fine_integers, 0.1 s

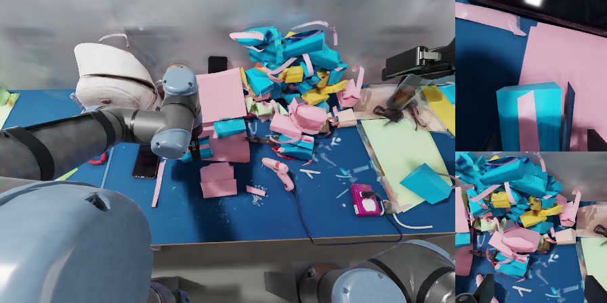R 372 -340 426, 49 0 -87, 0 -100 0, 88. L 440 84 31, 0 0 -100, 98 19 0, 88. Camera 69 5 743, 44 -4 -90, -4 -100 3
37165,-34041,42631,30336,33,8021,8751,44016,8404,3089,-19937,-24277,14,8752

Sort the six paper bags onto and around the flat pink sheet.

37166,-34043,42633,30335,32,8022,8755,44062,8077,2985,-19874,-24335,12,8755
